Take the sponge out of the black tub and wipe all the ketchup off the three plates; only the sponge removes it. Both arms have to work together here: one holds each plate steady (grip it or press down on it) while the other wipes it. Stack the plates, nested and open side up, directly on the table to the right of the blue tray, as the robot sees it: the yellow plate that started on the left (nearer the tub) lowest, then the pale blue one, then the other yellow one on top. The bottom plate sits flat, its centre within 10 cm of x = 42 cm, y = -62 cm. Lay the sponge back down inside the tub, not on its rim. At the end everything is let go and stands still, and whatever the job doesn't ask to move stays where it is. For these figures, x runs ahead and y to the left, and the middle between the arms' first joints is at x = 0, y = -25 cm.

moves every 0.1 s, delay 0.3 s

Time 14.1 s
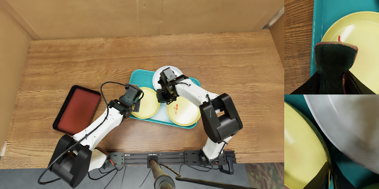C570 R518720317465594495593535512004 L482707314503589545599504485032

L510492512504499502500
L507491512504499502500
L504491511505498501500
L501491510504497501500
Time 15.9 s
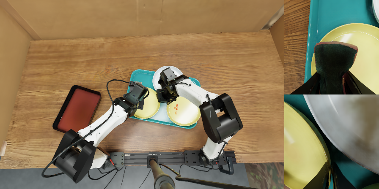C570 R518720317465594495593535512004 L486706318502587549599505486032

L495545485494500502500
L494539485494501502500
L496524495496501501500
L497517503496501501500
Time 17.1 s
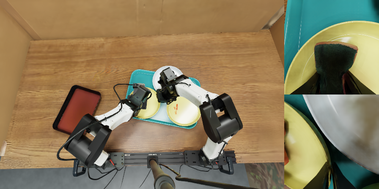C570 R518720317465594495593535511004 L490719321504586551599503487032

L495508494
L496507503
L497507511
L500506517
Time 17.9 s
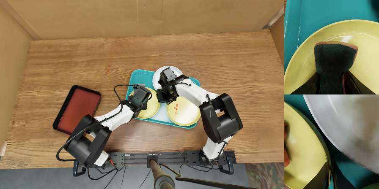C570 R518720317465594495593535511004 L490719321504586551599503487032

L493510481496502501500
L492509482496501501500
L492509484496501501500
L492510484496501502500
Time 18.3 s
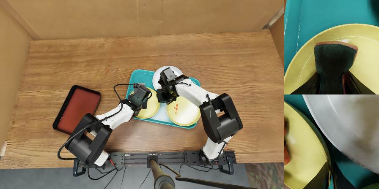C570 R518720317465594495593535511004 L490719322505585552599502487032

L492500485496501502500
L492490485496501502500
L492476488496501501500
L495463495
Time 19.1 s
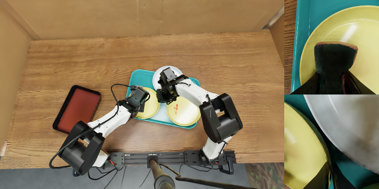C570 R518720317465594495593535511004 L486714316501589546599506486032

R500494500 L459491501499504499500
R500487500 L458497497497505499500
R500481501 L459500496497506499500
R499468503501500499500 L467500495497507499500
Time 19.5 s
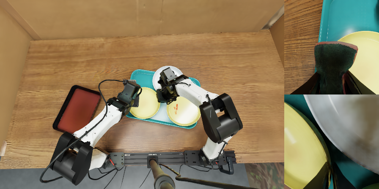C570 R518720317465594495593535511004 L478705321503586551600502490032

R499456504 L474501494498508499500
R497459507504500501500 L485501494498507499500
R509464509505503501500 L494502493498506499500
R523469508502505500500 L500502493498506499500
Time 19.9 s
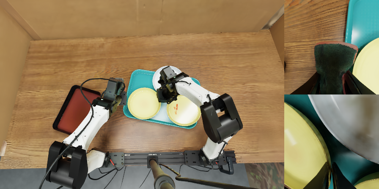C570 R519716316467594491594534510004 L464704322503586551600502492032

R524475506501505499500 L500502493498504499500
R530480513504507500500 L499502494498503499500
R535486512504508501500 L499502494
R543491510503510500500 L499501494
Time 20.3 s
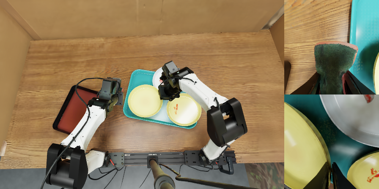C570 R522707316468594491594533508004 L462704322505586550599502488032

R532495503501507499500 L499501495
R531499498499506499500 L500501496
R536501498498507499500 L500501498
R545501499498509499500
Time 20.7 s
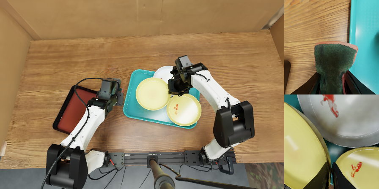C570 R533703323466594499594534500004 L462704321506587549599501487032

R533500497499506500500
R531499496499505500500
R534499497499506500500
R542500499499508500500
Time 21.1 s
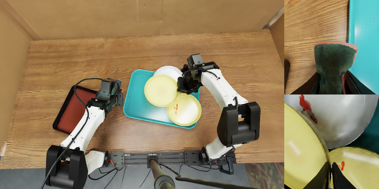C570 R544703325466594501594534492004 L462704321507587548599500485032

R530499498499506500500
R528500498499506500500
R532500500499507500500
R541500503499509500500
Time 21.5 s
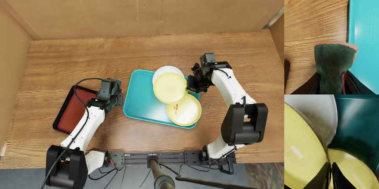C570 R556703327467594504593533485004 L462704321507587548599500485031

R530500502499506500500
R528500505499506500500
R532503505498506500500
R541504507498509501500
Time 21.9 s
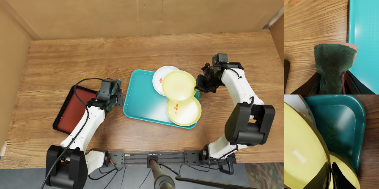C570 R567703328467594507591533477004 L462704321507587548599500485031

R530504504498506501500
R529503505499506501500
R532502506499507501500
R540503507499509501500
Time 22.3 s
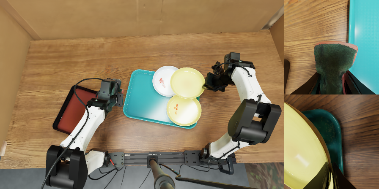C570 R578703330468594509589533470004 L462704321507587548599500485031

R529503504498507501500
R528503504498506501500
R532503505498507501500
R541504507498509501500
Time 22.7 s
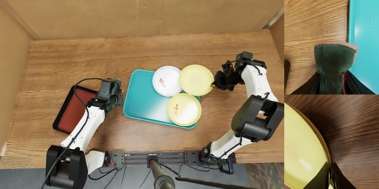C570 R589703332469594512587533463004 L462704321507587548599500485031

R530505503498507501500
R526505503498506501500
R525503503498506501500
R527503505499506501500
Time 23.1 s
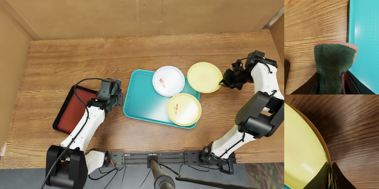C570 R600703335470594514583533456004 L462704321507587548599500485031

R526504502498506501500
R520505501498505501500
R513505501498504501500
R511505500498503501500
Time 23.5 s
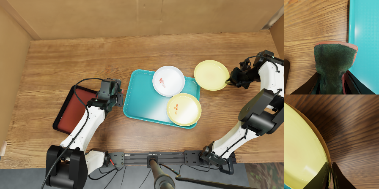C570 R608703337471594516581533451004 L462704321507587548599500485031

R510504499498503501500
R511504499498504501500
R511505499497504501500
R511505499497504501500
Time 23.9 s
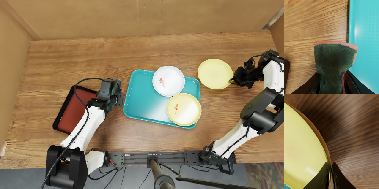C570 R612703338472594518579533449004 L462704321507587548599500485031

R511505499497504501500
R508505498497503501500
R506505497498503501500
R503505497498502501500
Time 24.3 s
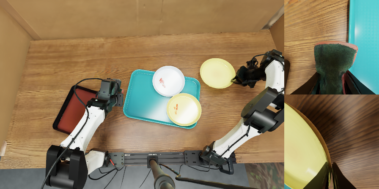C570 R615703339472594518578533447004 L462704321507587548599500485031

R503506496497502501500
R502505496497502502500
R502505497497502501500
R502505497
R502502498
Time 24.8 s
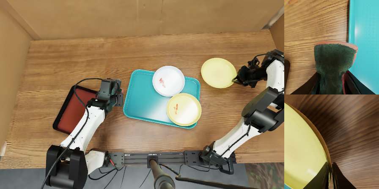C570 R616703339472594518578533447004 L462704321507587548599500485031

R501501499
hold
hold
hold
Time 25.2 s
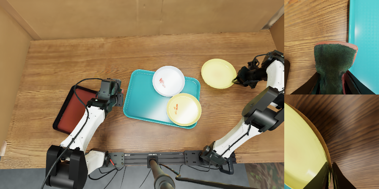C570 R617704338472594517577533446004 L462704321507587548599500485031

hold
hold
hold
hold
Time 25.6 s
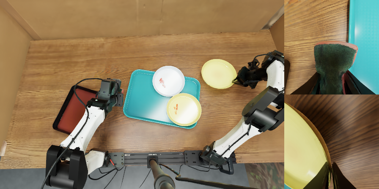C570 R617704338472594517577533445004 L462704321507587548599500485031

R504506501
R508511502
R516523503501500501500
R522530503
R518523504
R510521503502498501500
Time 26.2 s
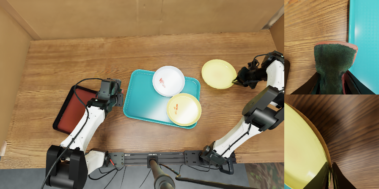C570 R618706338471594516576533444004 L462704321507587548599500485031

R506520506504497500500
R504520505504497500500
R500520501502497501500
R496515497501497502500
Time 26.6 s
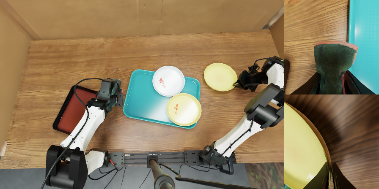C570 R623715338471594515574533442004 L462704321507587548599500485031

R494511496500497502500
R494509495500498503500
R494508496500498502500
R494508496500498502500
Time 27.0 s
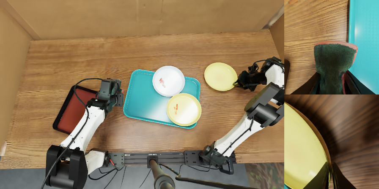C570 R625719340472594518576533443004 L462704321507587548599500485031

R494508496500498502500
R495505496500498502520
R497504496499498501520
R499502498500499500511
hold
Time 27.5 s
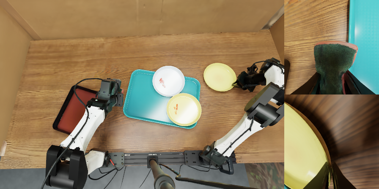C570 R624720340471594518575534444008 L462704321507587548599500485031

hold
R501498501
R502488500
R504479499
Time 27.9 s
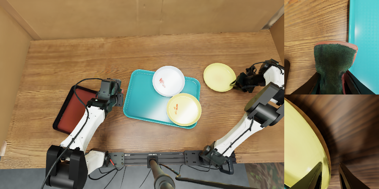C570 R624721339470594517576535445022 L462704321507587548599500485031

R498464500501499499500
R494449504504497498500
R481453508506495496500
R471458512509493494500
R458466510508492495500
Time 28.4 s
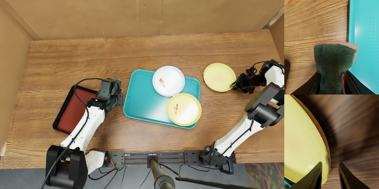C570 R622719336466593513575534443022 L462704321507587548599500485031

R465478506505494497500
R465483503504495498500
R464484503504495498500
R458481503504495498500
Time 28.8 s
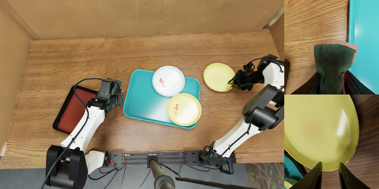C570 R613711337468594515580535451022 L462704321507587548599500485031

R466480505505496498500
R466480504505496498500
R464481503505496498500
R458481503505496498500
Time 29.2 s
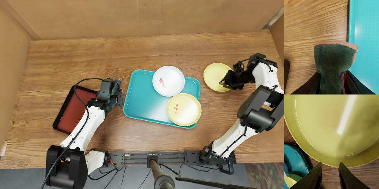C570 R602710337468594513584535458022 L462704321507587548599500485031

R466482504504497498500
R466483503504497498500
R464484503504497498500
R458483501504496498500
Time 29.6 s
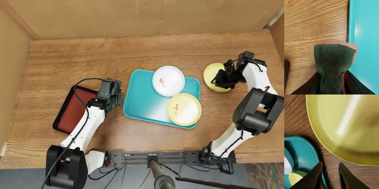C570 R590708338468594514587535466022 L462704321507587548599500485031

R467483502504497498500
R471483502504497497500
R472485502504498497500
R472485501504498497500
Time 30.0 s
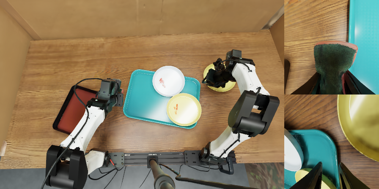C570 R578707338467593513589536473022 L462704321507587548599500485031

R474485501504498497500
R480485501504499497500
R488487501503500497500
R490487501503501498500
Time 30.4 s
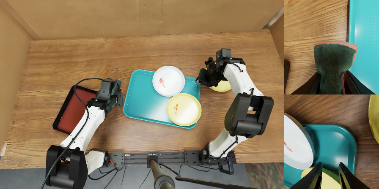C570 R569705338467593513591535478022 L462704321507587548599500485031

R491487502503501498500
R489487502504500498500
R489487502504500497500
R489486502504500497500
